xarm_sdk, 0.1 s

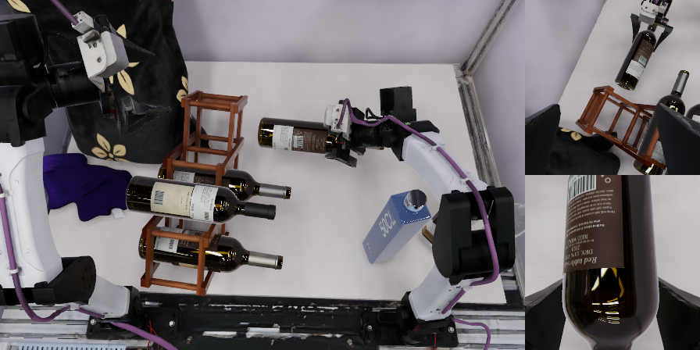R 405 -138 138, 29 80 -52, 94 -13 32, 74. L 302 181 470, 41 -88 -24, -89 -33 -32, 84. Camera -120 -7 981, 45 3 -89, 2 -100 -2
right.set_servo_cartesian([404.6, -137.6, 138.5, 148.5, -52.5, 107.9])
right.set_gripper_position(748)
left.set_servo_cartesian([302.5, 180.8, 470.4, -127.2, -66.5, -120.2])
left.set_gripper_position(847)

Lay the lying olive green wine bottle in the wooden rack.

right.set_servo_cartesian([405.0, -138.3, 145.8, 146.4, -54.6, 110.5])
right.set_gripper_position(334)
left.set_servo_cartesian([304.5, 180.9, 469.5, -127.3, -66.5, -120.3])
left.set_gripper_position(850)
